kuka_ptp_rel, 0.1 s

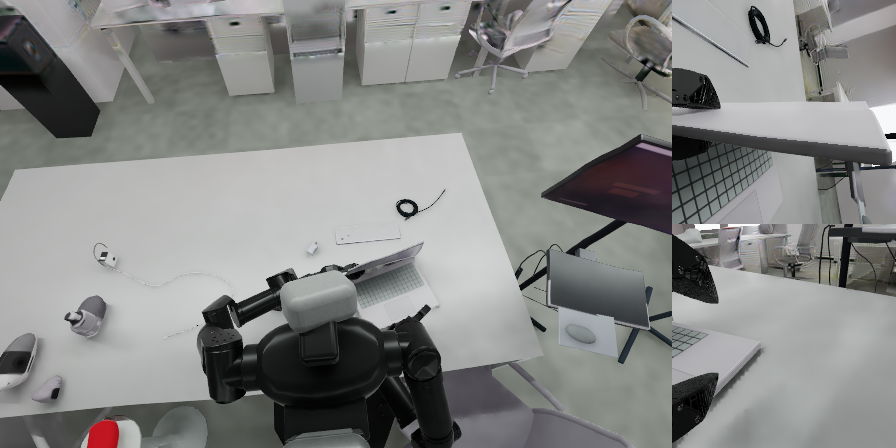R joints 44 -10 25 -133 -106 -78 -3, 193 -385 83, 51 -67 -54, -32 43 -84, 69. L joints -36 27 -78 -84 24 -6 -13, 386 -169 95, 23 -93 -29, -97 -17 -20, 5. Camera -107 -37 1415, 48 -3 -88, -9 -100 -2

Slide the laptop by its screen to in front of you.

R: GRIP(68.7)
L: PTP_REL {A1 -0.18, A2 0.33, A3 0.21, A4 0.66, A5 0.73, A6 -0.79, A7 -1.43}
L: GRIP(0.0)
